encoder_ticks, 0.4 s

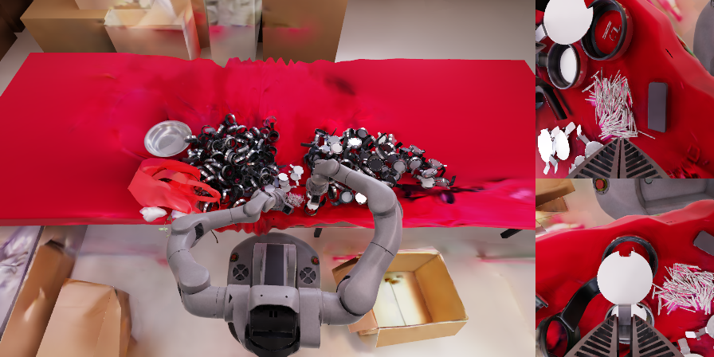R joints 23 -33 -131 -82 -16 28 48, 605 -189 86, 24 -5 -97, 15 99 -1, 12. L joints 26 35 84 -107 28 37 -51, 594 -43 48, 49 -30 -82, -66 49 -57, 0. Camera -147 3 1425, 53 3 -85, 5 -100 0
2304,1668,558,1112,1870,2367,2594,12,2341,2446,3006,831,2362,2465,1465,0

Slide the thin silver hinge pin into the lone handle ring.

2304,1668,561,1111,1870,2361,2592,6,2341,2447,3005,831,2360,2461,1467,0
